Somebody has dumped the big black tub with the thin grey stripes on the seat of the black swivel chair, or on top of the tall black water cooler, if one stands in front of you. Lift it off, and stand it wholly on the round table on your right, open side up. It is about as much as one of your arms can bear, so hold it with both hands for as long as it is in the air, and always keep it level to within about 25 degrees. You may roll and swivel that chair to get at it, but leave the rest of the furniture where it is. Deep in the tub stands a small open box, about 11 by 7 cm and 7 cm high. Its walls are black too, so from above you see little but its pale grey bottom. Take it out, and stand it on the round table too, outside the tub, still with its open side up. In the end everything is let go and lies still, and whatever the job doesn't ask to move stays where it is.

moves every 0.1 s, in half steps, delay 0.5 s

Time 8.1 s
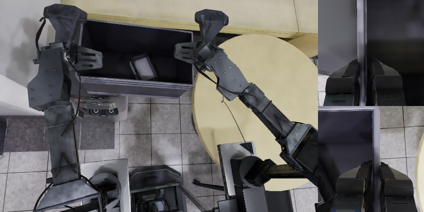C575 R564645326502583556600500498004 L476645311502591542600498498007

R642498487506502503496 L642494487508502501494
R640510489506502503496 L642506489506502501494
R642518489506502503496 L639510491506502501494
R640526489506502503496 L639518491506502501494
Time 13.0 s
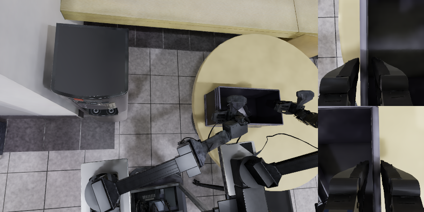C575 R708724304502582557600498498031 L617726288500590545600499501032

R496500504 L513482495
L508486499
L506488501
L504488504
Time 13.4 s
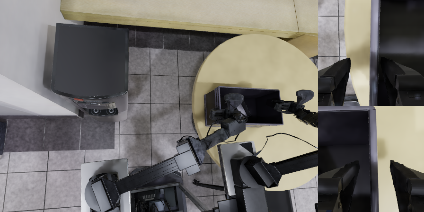C575 R707724305502582558600498498036 L617725289499589545600500502036

L502490504
L500496502
hold
L498502502
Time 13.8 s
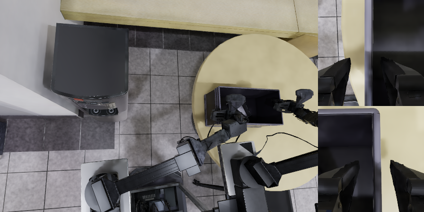C575 R707724306502582558600498499036 L618724288501589545600499500036

L498504500
L498504500
hold
hold
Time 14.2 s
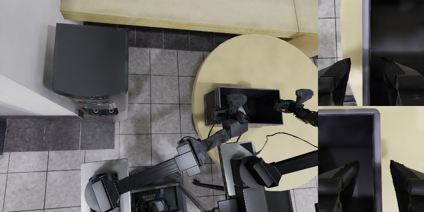C575 R707724306502582558600498499036 L618723289501589545600498500036

hold
L498504500
hold
hold
L498504502
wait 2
R502478498 L498482500
R500456500 L498462500
R488414497498494498500 L496420500
R474382494494488495500 L492384499
R423414483477466492500 L449386503
R374458474461446490500 L411400508
R346504470453436490500 L376430517
R347524466453434488500 L353454524
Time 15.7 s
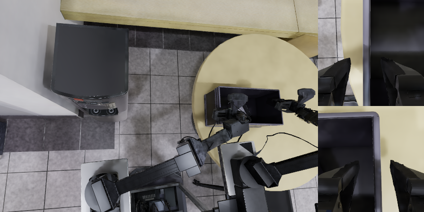C575 R707718306501582557600499498036 L618718289501589545600499500036

R402572473469456491500 L351472522
R454610482484478495500 L358478517
R490610483492494497500 L389488510
R496590484 L417494504
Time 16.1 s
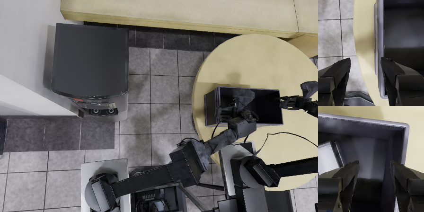C575 R686708303492592537596498528036 L604699289502589545600498499036

R495552487 L450504499
R497524492 L474508498
R496508496 L486512497
R496506496 L488514497
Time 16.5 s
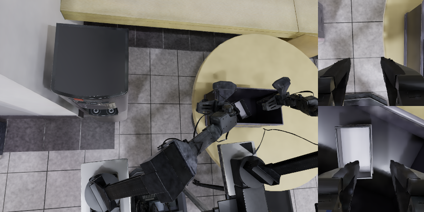C575 R678721301490596527591497542036 L584693293502589546600497500036

R496506496 L488512497
R496506496 L488512497
R496504496 L492510499
R496504496 L496506502
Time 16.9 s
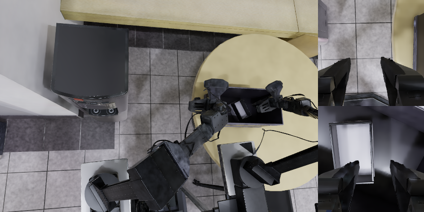C575 R678727300490596526591498541036 L579692293502589546600497500036

R496502496 L496504500
R496500498 L498504500
R496502498
hold
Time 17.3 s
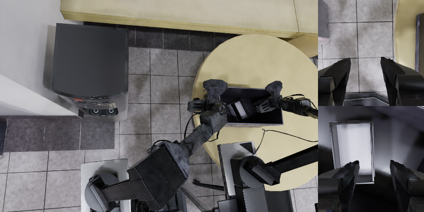C575 R678727300490596526591498542036 L578693293502589545600498500036

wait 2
R500516498
R502532498
R502562498500498500500
R504582498
R510584505502500500495
R511580507502502498495
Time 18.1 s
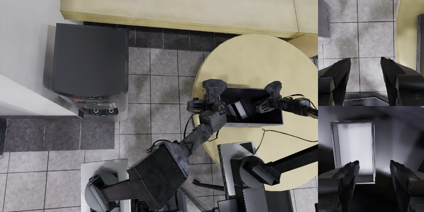C575 R677728300490596526591498542036 L578693293501589545600498500036

R511562507502504498495
R509548507
R509526509502502500490
R507510509502502500491
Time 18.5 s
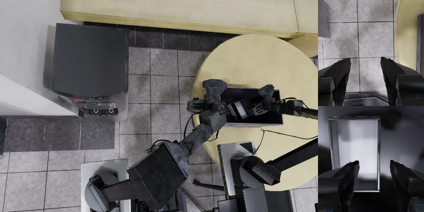C575 R676743298489596524589499545033 L578693293501589545600498500036

R509500509502500498495
R509498509
R509496509
R507496509
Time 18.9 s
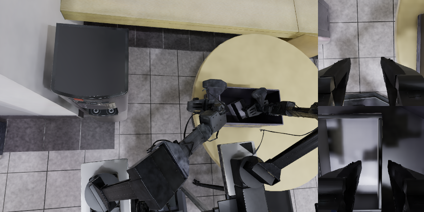C575 R677751298489596524590499544026 L578693293501589545600498500036

R505496507502500500478
R504498504502500500478
R504498500502500500490
hold
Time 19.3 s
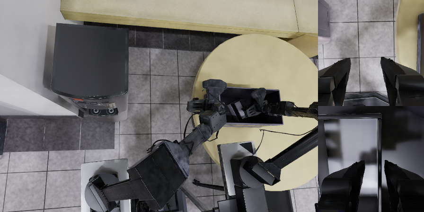C575 R677752298489596524590499543022 L578694293501589545600498500036

hold
hold
hold
hold
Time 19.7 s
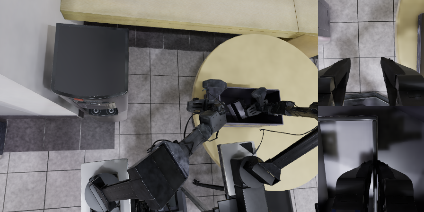C575 R677751299489596525590499544004 L578694293501589545600498500036

hold
hold
hold
hold
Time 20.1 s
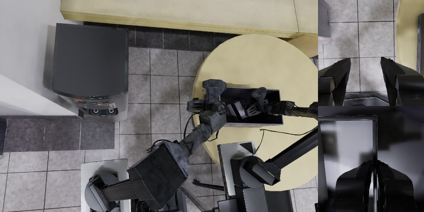C575 R677751299489596525590499544004 L578694293501589545600498500036

hold
R500478500
R500458500
R498414498
R496382496
R494358495
R495352493
R493350491
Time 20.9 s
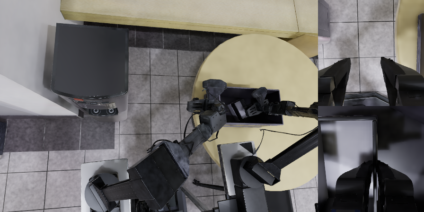C575 R678747300490596526590498544004 L578694293501589545600498500036

R493348493
R488358517
R486368543
R481408595
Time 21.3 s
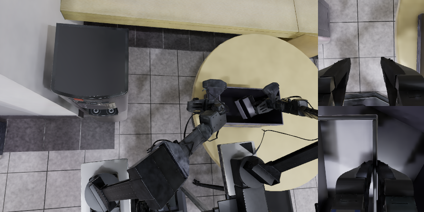C575 R678722300489596527590498544004 L578694293501589545600498500036

R469444634
R461476655
R461492659
R465504659
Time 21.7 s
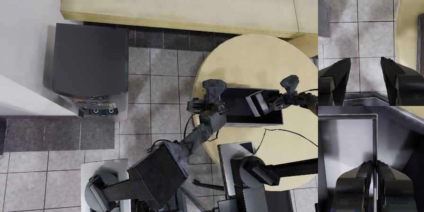C575 R678700302489596526591499542004 L578694293501589545600498500036

R465512657
R470550630
R472582606
R482610565
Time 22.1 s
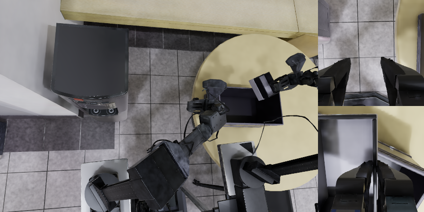C575 R674693326489596526590499543004 L578694293501589545600498500036

R487622537
R490626521
R492626519
R488624517
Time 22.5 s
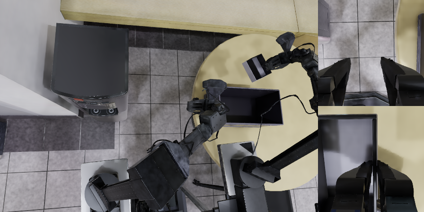C575 R670702348488596524589500545004 L578694293501589545600498500036

R488620517
R486594517
R488572517
R488550519
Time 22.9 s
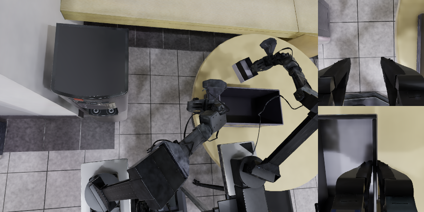C575 R670725350489596524590500544004 L578694293501589545600498500036

R488542517
R488530517
R488520517
R486512517
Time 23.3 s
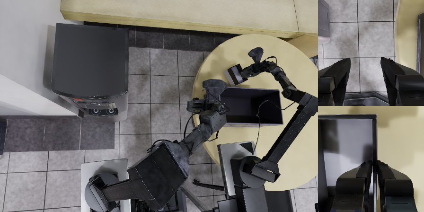C575 R670745350489596524590500544004 L578694293501589545600498500036

R486510517
R486506517
R487502515
R485500513
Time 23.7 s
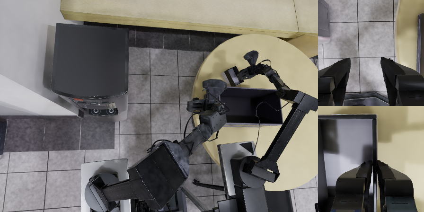C575 R670752350489596524590500543004 L578694293501589545600498500036

R485500511
R485500511
R485500511
R487500511
